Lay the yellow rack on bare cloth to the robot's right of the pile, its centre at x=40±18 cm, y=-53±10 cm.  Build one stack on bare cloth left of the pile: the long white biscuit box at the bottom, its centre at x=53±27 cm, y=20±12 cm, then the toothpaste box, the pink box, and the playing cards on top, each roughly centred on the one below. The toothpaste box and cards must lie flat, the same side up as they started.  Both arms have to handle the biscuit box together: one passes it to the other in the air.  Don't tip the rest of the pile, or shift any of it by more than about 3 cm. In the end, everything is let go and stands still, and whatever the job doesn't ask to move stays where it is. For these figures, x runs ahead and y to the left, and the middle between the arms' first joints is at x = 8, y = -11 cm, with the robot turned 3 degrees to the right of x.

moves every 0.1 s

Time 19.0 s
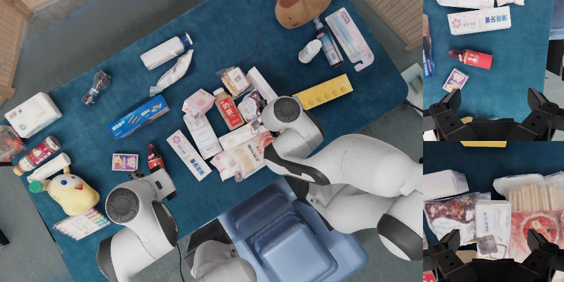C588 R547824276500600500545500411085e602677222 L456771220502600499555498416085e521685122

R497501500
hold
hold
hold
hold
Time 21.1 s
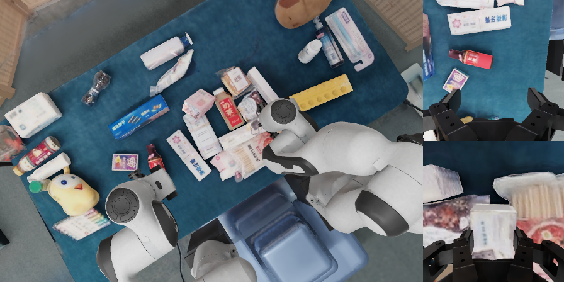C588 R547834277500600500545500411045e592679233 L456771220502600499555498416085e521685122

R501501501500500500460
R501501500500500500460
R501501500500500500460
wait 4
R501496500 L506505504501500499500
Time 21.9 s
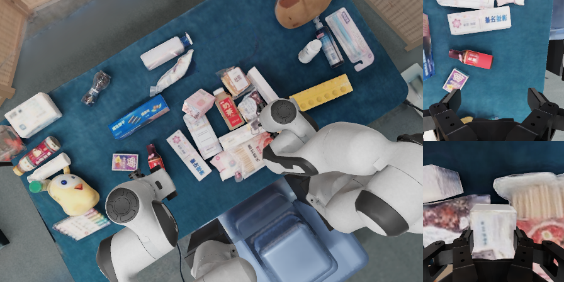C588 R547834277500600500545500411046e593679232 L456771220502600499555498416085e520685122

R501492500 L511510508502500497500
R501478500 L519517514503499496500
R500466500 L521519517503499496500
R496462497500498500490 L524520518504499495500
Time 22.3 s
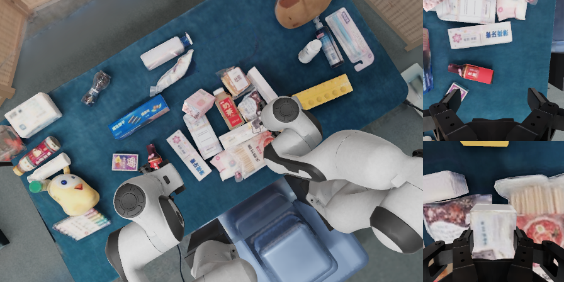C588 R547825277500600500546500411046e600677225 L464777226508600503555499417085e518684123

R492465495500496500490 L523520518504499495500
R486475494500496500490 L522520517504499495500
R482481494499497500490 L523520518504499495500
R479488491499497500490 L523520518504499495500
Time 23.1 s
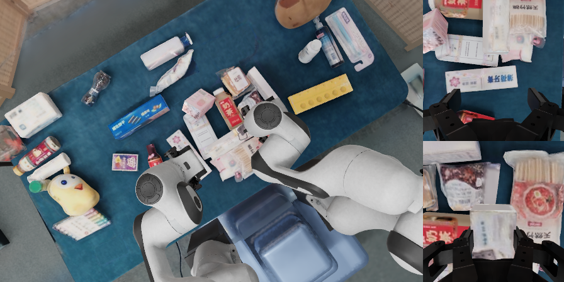C588 R533814272500600500555500417046e605677217 L481792239521597514557499418085e510680131

R477497492500498500490 L521518517504499496500
R485498494 L513511511502500498500
R488498495500499501490 L511509508502500498500
R489499496500498500490 L510509508502499497500
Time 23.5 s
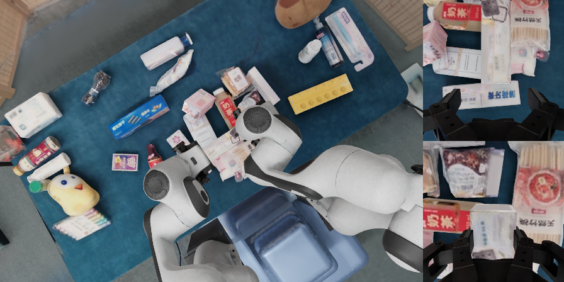C588 R526813269500600500557500418046e602677219 L488798244526595518558500419085e506678137

R487498496 L512511510502499497500
R489499496 L509510508502500498500
R494498498 L505504505
R495498498 L504503503
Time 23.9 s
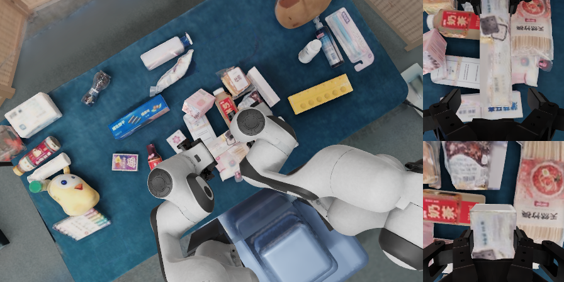C588 R523814268500600500558500419046e600677220 L492801246528594520558500419085e504678141

R495498498500499500490 L504505503501500499500
R494498498 L506505505
R495498498 L505505505501500498500
R495498499 L505504505
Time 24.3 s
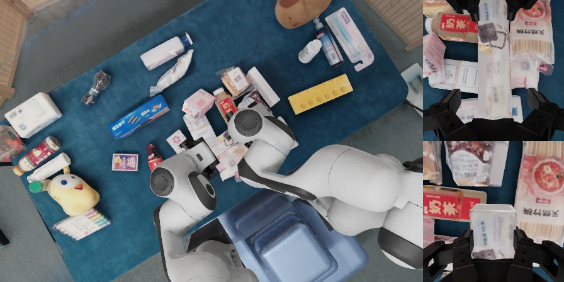C588 R521813267500600500559500419046e599677221 L494803248530593521558500419085e503677143

R496498498 L504504504
R497499498 L502503502
R498498499
hold
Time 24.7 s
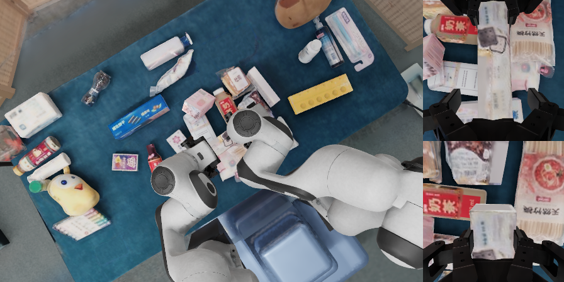C588 R520813267500600500559500419046e599677221 L494804249530593521558500419085e502677145

R499498500
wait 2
L502506502
L505513503501499500500
L507519505
L507518504
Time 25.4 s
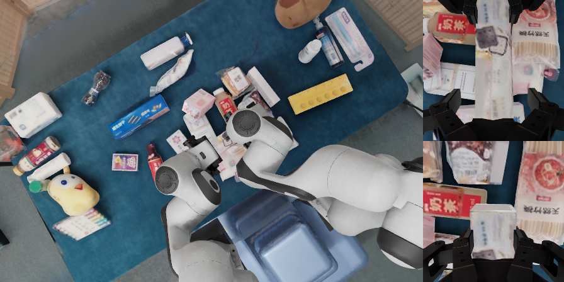C588 R520813267500600500559500419046e599677221 L496809250530593522559500419085e501677150

L505513504
L504509504
L503507503
L503506502
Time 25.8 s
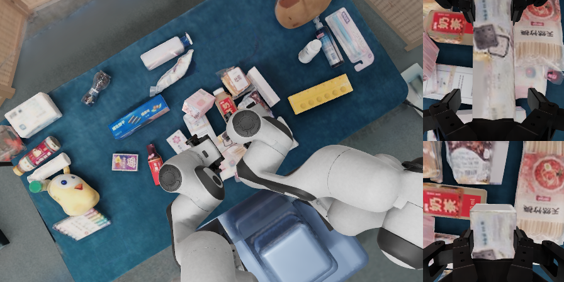C588 R520813267500600500559500419046e599677221 L498813251530593522559500419085e501677156

L503506502
L503507502
L502508502
L502506502
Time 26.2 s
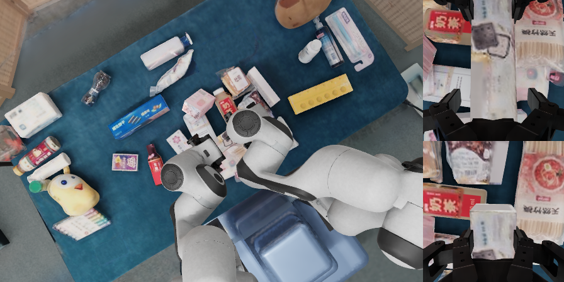C588 R520813267500600500559500419046e599677221 L498816251530593522559500419085e500677159

L502503502500500500460
L501501501500500500460
L500500501500500500460
L500500500500500500460
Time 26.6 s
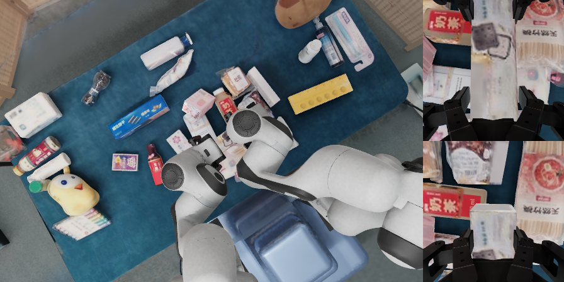C588 R520813267500600500559500419046e599677221 L499816252530593522559500419058e500677160

L501500500500500500460
L501500500500500500460
L500500500500500500460
L500500500500500500460
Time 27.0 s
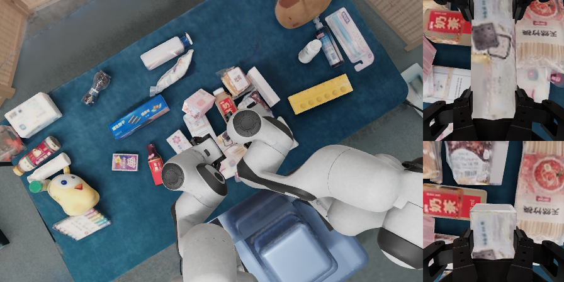C588 R520813267500600500559500419046e599677221 L499816252530593522559500419046e500677160

R499499500500499501539 L500500500500500500460
R499499500500499500539
R499499500500499500540
R501500500499501500533
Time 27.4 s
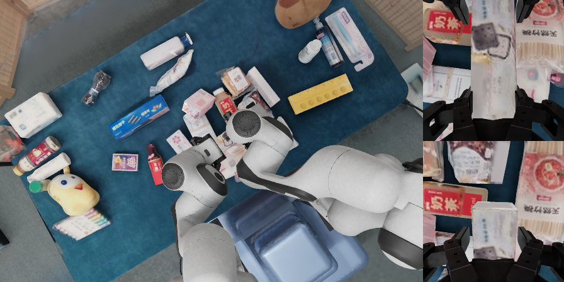C588 R520813267500600500559500419066e600677220 L499816252530593522559500419046e500677160

R503496501499500500524 L493500495500502500490
R504491503500500500515 L485500491500504500490
R508478505500500500506 L476500484500507499490
R511470507 L472499481500509499490
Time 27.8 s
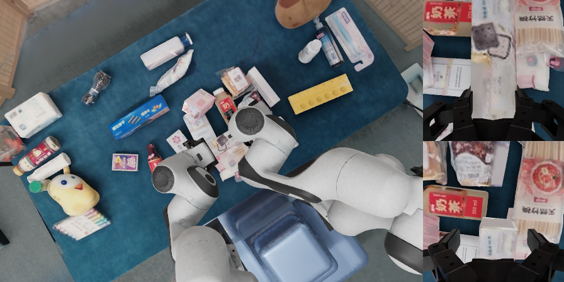C588 R522807268500600500559500419085e604677217 L492817247531593520553500415046e499677159

R515471508 L471499480500509500490
R516477509 L472500480500508500490
R517483509 L473500481500508499490
R518483510 L472500480500509499490
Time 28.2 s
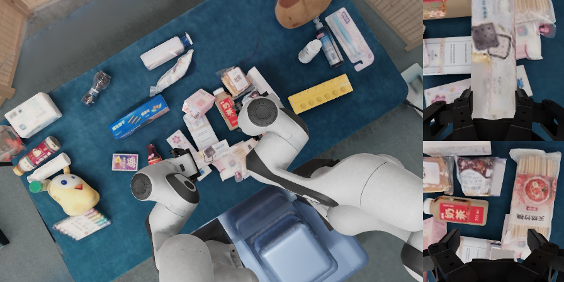C588 R528797272499600500559500419085e613678211 L480818239534593516542501409046e497677156

R520483510 L471499481500509500490
R520484511 L472499482499509500490
R520485512 L472499481499508500490
R519484511 L471500481500508500490
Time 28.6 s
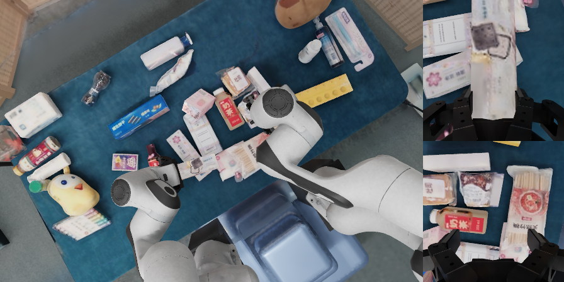C588 R536790276499600500559500419085e619679205 L468818231535593512530501405046e495677155

R520484511 L471501481500509500490
R520483511 L472501481499509499490
R520484511 L471500482499509499490
R519484511 L470500482500509499490
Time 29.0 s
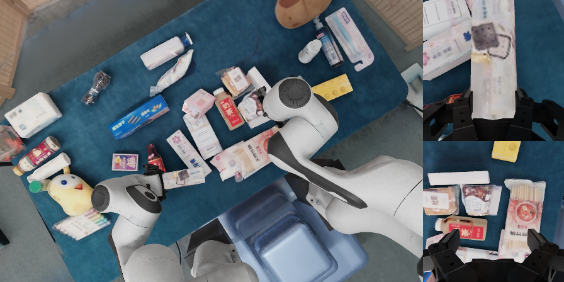C588 R543784281499600500559500419085e624682201 L456818223536593507517500402046e492677157

R519483511 L471500481500508500490
R520483511 L472500481499508500490
R516487509 L472500481499509500490
R512491507 L471501481499509499490
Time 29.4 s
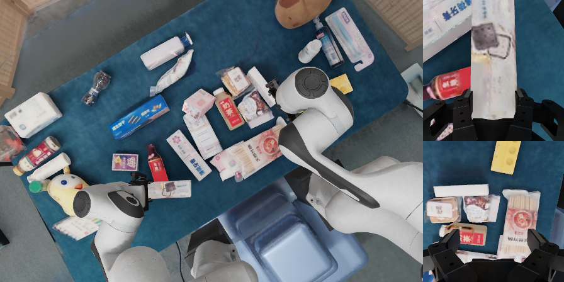C588 R550777285499600500559500419085e627683198 L445819215537593502505500400046e489678159

R505496503 L471501481500509499490
R503498501 L472501481500509499490
L472504481500509500490
L472508481499510500490
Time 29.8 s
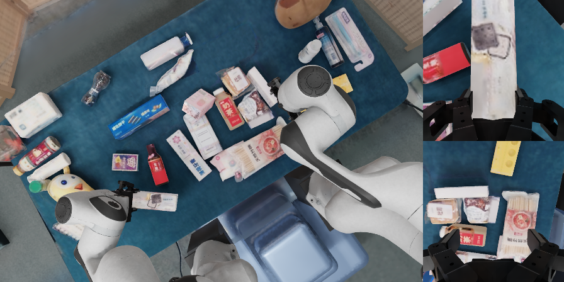C588 R551777285499600500559500419085e628683197 L434820209537593498493501400046e485679163

L476516484499509500490
L480519487499506499490
L488514493
L494513497
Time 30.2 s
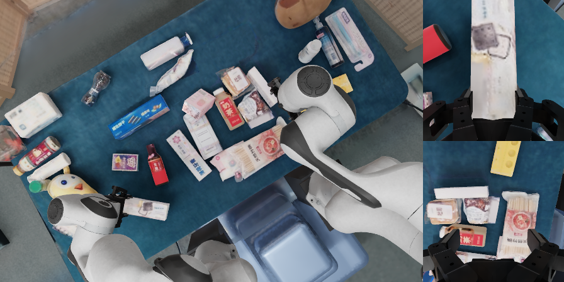C588 R551777285500600500559500419085e628683197 L426827203537593493484499401046e478683172

L497513499
L497517498
L497515499
L498507501
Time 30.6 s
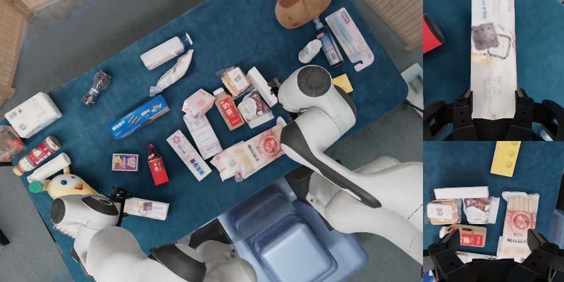C588 R551777285500600500559500419085e628683197 L425833202537593493484499401046e475685176

L499505501
L500506500
L500508500
L500508501
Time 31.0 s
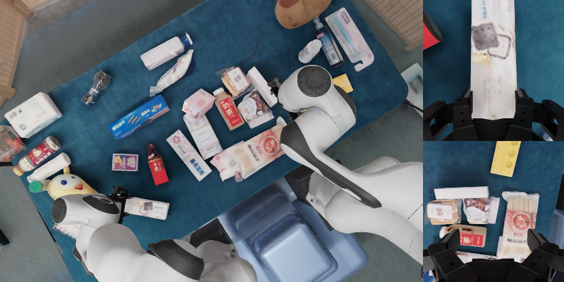C588 R551777285500600500559500419085e628683197 L425835202537593493484499401046e474686178

L500507501
L500506500
L500504500
L500503500
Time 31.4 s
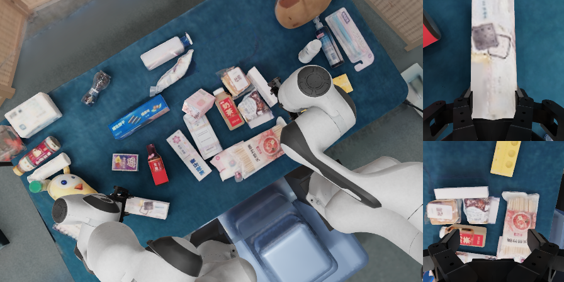C588 R551777285500600500559500419085e628683197 L425836202537593494484500401046e473687179

L500503500
L500503500
L500503500
L500503500
L500503500
L500502500
L500501500500500500539
L500499500500500500539
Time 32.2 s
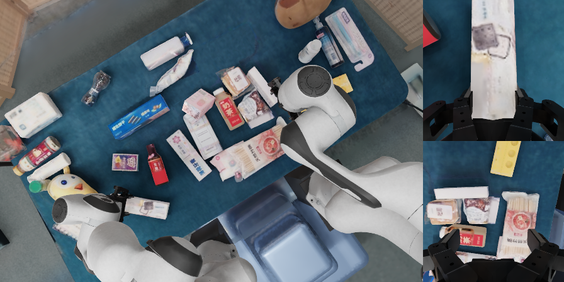C588 R551777285500600500559500419085e628683197 L425837202537593494484500401050e473687179

L500499500500500500539
L500499500500500500532
L500499500500500500523
L500499500500500500514
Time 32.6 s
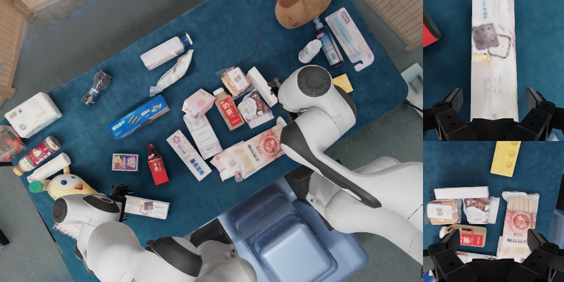C588 R551777285500600500559500419085e628683197 L425836202537593494484500401080e473687179

L500499500500500500505
hold
hold
L501490500
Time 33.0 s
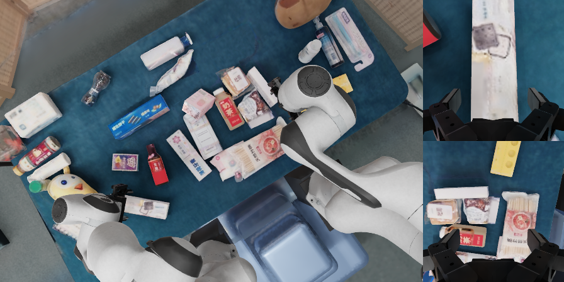C588 R551777285500600500559500419085e628683197 L425836202537593494484500401085e474686178

L501481500
L505468504501504502500
L509464508502509504500
L518473516503511505500
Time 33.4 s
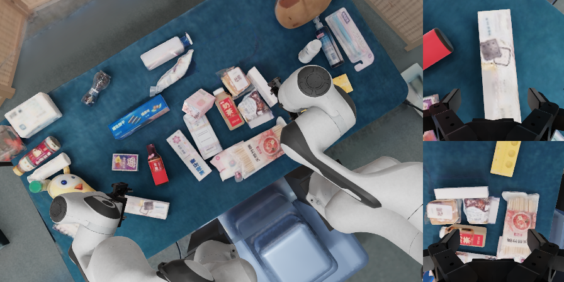C588 R551777285500600500559500419085e628683197 L427823205533594493476501403085e481681168

L522485519503511505500
L524497522502511505500
L524499525503510506500
L524499525503509505500
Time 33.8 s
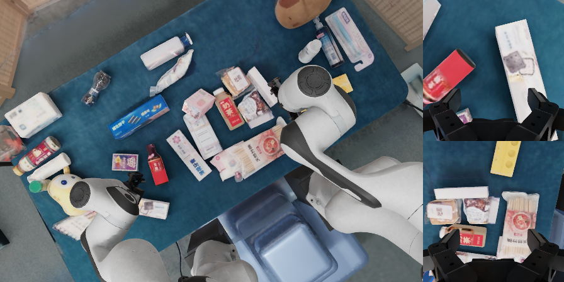C588 R551777285500600500559500419085e628683197 L437821215524597492460503408085e487679163

L523500523503508504500
L523501524502508504500
L524500525503508505500
L525500524503508505500
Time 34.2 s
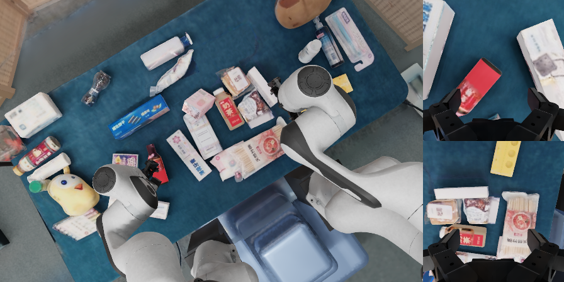C588 R551777285500600500559500419085e628683197 L447820225517598493449503414085e490678163

L524500523503508504500
L523500524502509504500
L524500526502509504500
L524501526502508504500
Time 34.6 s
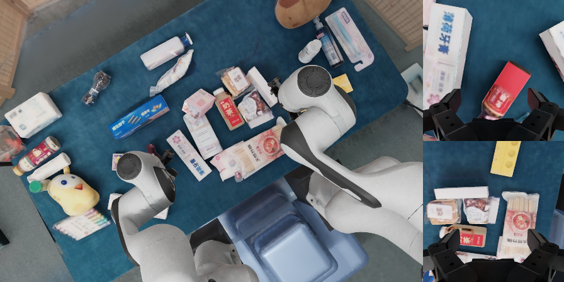C588 R551777285500600500559500419085e628683197 L457820236511599495437503422085e493678164

L523502525503508504500
L522502525503509505500
L521502523503508505500
L514502515501505503500
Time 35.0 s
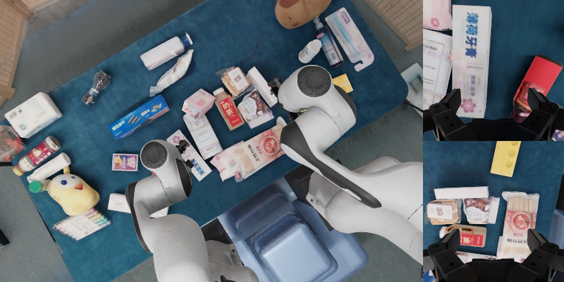C588 R551777285500600500559500419085e628683197 L466820245504600498428501430085e495678166

L510503512501505502500
L508504512501505502500
L512504513502505502500
L510505510501504502500
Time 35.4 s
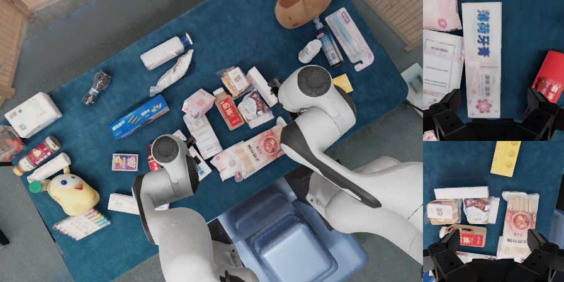C588 R551777285500600500559500419085e628683197 L470821250501600500423500436085e495679169

L504502506
L502504505
L502506505
L504508505
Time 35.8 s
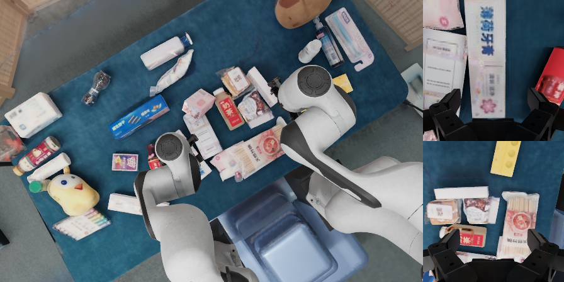C588 R551777285500600500559500419085e628683197 L471823251500600500423500436085e495679171

L505508505
L504507504
L503506504
L501503503
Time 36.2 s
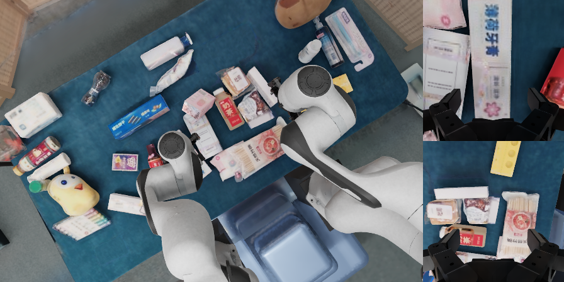C588 R551777285500600500559500419085e628683197 L473825252500600500423500436085e495680174

L501501502
hold
hold
hold
L500507502500500500485
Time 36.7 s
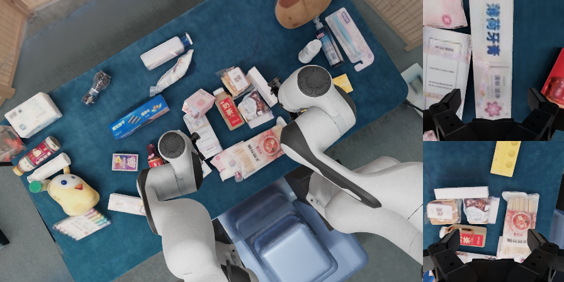C588 R551777285500600500559500419085e628683197 L473825252500600500423500436084e495680175

L499512504500500500485
L498517504500500500488
L499516503
L500513502
